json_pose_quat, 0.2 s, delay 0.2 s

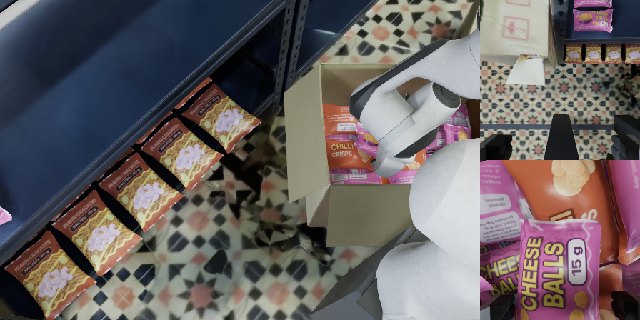R 217 -605 216, 17 15 -97, -46 88 5, 78. L 329 272 868, 0 1 -100, 0 -100 -1, 78. Camera 139 -9 1316, 26 -28 -93, -73 -69 0
{"right": {"position": [0.217, -0.605, 0.216], "rotation": [0.101, -0.235, 0.965, 0.052], "gripper": 0.078}, "left": {"position": [0.329, 0.272, 0.868], "rotation": [0.004, -1.000, 0.000, 0.001], "gripper": 0.078}}

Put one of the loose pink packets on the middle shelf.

{"right": {"position": [0.217, -0.611, 0.206], "rotation": [0.100, -0.238, 0.965, 0.056]}}
